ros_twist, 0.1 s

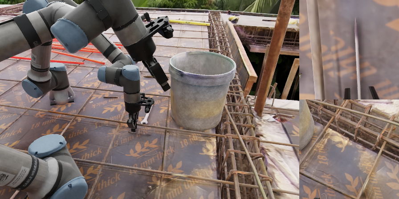R 377 -402 416, 48 1 -88, 0 -100 -1, 88. L 346 -122 34, 0 0 -100, -50 -86 -1, 23. Camera 156 -966 728, 26 81 -52, 95 -31 0

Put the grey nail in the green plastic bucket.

right_twist: {linear: {x: 0.000, y: 0.000, z: 0.000}, angular: {x: 0.00, y: 0.00, z: 0.00}}
right_gripper: {position: 0.088}
left_twist: {linear: {x: 0.003, y: 0.001, z: -0.023}, angular: {x: 0.00, y: 0.00, z: 0.00}}
left_gripper: {position: 0.024}
